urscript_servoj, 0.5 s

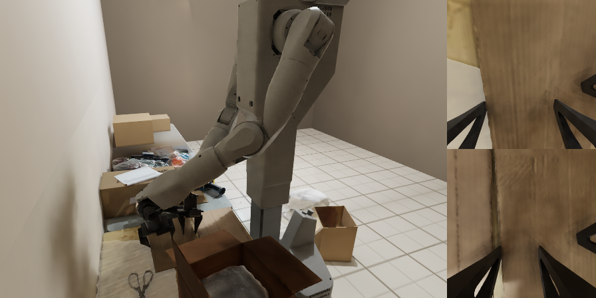R joints -11 -12 53 66 28 -23 34, 423 81 21, 18 40 -90, 98 -7 17, 51. L joints 31 10 -46 -36 -36 10 65, 549 100 28, -19 -19 -96, -98 3 19, 90. Torso joints -30. Base. Camera 638 1027 745, -34 -87 -34, -93 37 0
servoj([-0.1958, -0.2141, 0.9241, 1.1447, 0.4919, -0.4028, 0.5978]) # right
rq_move(111) # right
servoj([0.5460, 0.1764, -0.8072, -0.6233, -0.6262, 0.1756, 1.1301]) # left
rq_move(0) # left
set_torso([-0.030])
set_base([0.000, 0.000, 0.0000])

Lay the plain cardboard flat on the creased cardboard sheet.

servoj([-0.2062, -0.2223, 0.9180, 1.1849, 0.4965, -0.4264, 0.6059]) # right
rq_move(112) # right
servoj([0.5589, 0.1634, -0.8066, -0.5932, -0.6122, 0.1733, 1.1756]) # left
rq_move(1) # left
